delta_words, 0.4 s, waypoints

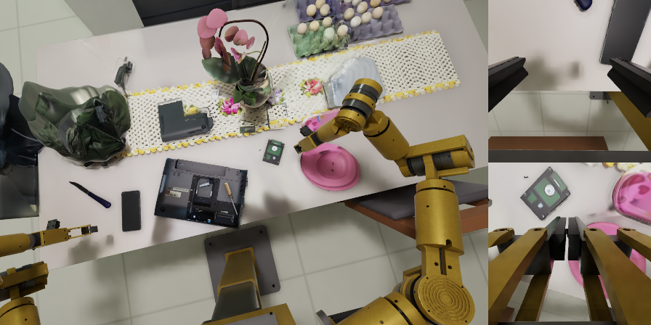R 204 897 227, -8 99 9, 84 2 54, 3. L -578 918 -80, 2 100 2, 97 -2 24, 91. Camera 1052, 0 98 19, 100 0 0

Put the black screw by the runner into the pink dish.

R right 121 down 109 near 35 tipnear 4 cw 4 tipright 4 close 3 L left 2 up 1 away 1 tipaway 0
